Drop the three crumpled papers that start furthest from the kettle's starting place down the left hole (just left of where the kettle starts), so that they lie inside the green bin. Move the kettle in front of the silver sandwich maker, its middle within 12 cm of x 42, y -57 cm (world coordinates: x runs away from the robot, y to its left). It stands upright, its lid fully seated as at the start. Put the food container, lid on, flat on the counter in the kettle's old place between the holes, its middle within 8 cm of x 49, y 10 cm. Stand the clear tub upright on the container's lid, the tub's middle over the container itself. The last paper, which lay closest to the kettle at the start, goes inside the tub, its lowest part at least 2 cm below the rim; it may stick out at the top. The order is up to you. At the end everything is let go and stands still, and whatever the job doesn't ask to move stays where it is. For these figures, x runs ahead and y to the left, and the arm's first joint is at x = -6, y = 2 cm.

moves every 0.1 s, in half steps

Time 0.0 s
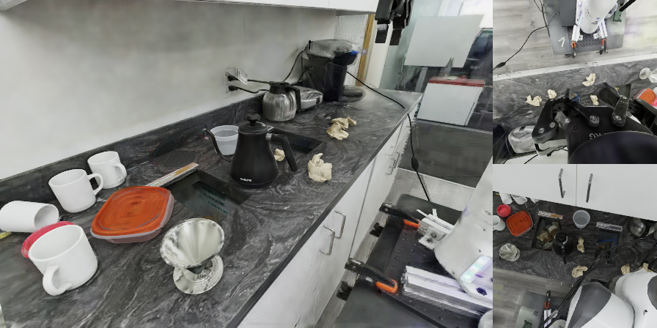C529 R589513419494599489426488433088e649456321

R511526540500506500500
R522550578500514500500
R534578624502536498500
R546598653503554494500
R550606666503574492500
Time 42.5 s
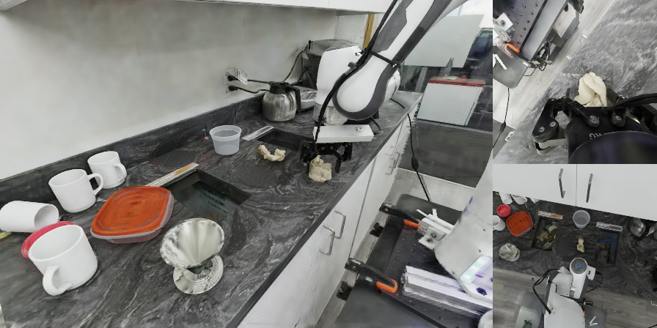C529 R556598409500600501400500502081e614450352

R491506505498500500460
R496506503498498498460
R498506500498498498460
R500506498498498498460
R493486495498500498460
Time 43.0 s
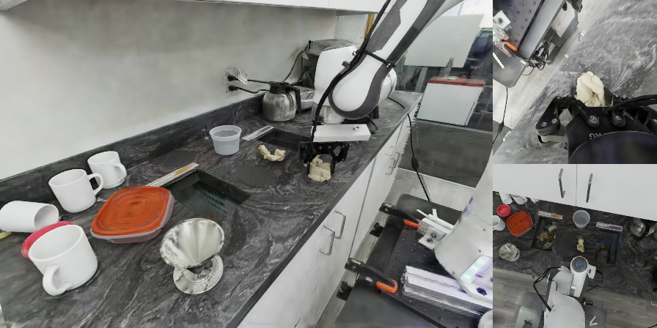C529 R554598410500600501400500501070e613450352

R485468492
R440456478498496500490
R400446466500492500490
R359442453500482500490
R338442446502476500490
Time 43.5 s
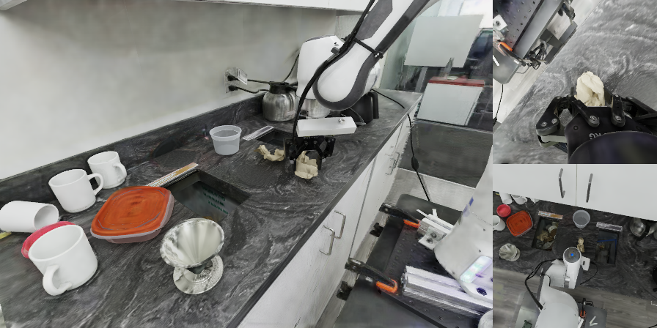C529 R540592406500600500400500493070e611451351

R330450445502470500490
R327458449500468498490
R327468453500466498490
R324476456500466498490
R322486458500466498490
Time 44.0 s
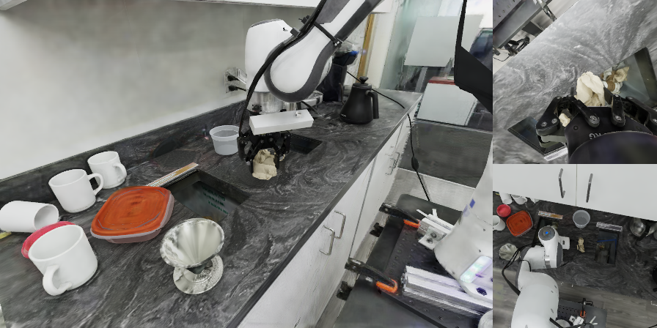C529 R508584394499600501404499471070e598454351

R322494460500468498490
R323508462500478498490
R325518465498486498490
R364532478498494498490
R399540489
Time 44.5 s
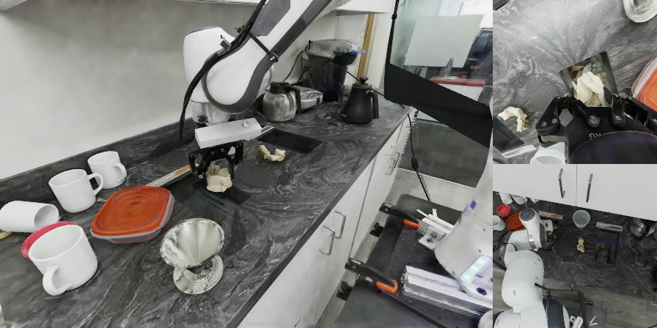C529 R479588385499600500410499457070e579463354

R443530501
R471510506502506498490
R487490508502506500490
R493478507502506500490
R497476506502506500518
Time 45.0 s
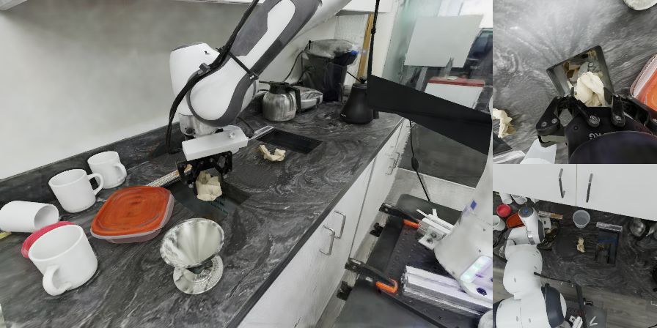C529 R473593385500600499410500457070e572468355

R499478504502506500518
R501482504502504500518
R506486503502502500513
R508488503
R508492503
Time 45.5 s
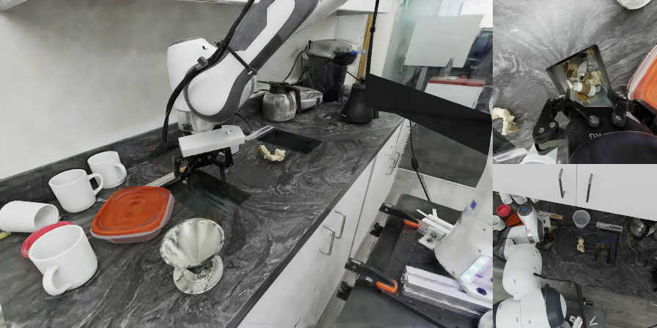C529 R472591385500600500409500459088e572468355

R508496503
R508500501
R508502501
R506502499
hold
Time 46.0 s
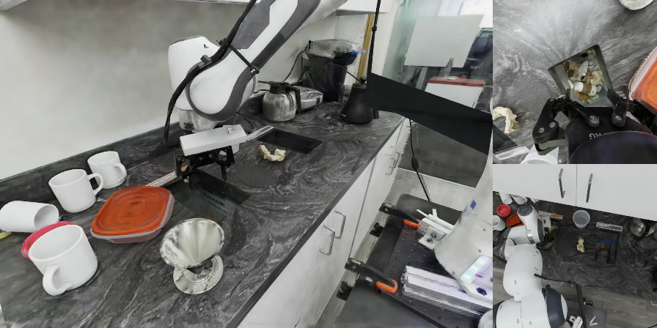C529 R473590386501600500409501459088e573467355

hold
hold
hold
hold
hold
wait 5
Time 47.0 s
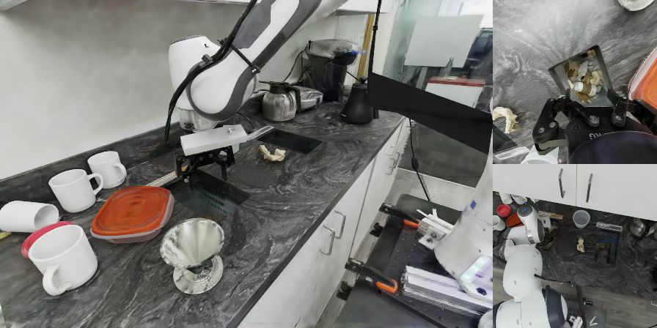C529 R473590385500600500409500459088e573467355

hold
R524492531498494500500
R550484561494488497500
R582474598489472492500
R605466619481458489500
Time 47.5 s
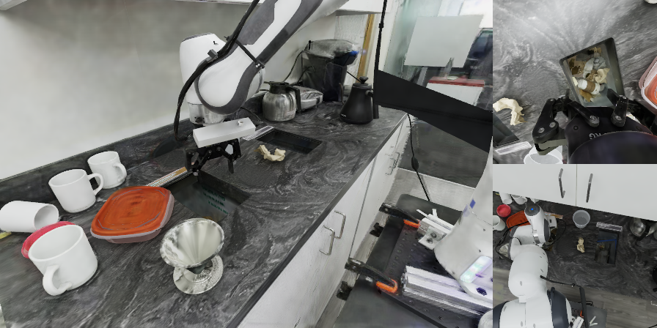C529 R480589395502600499412501452088e576466358

R617462623474444484500
R617460619470436482500
R610458614470432480500
R600458610473430478500
R594458611476438481500
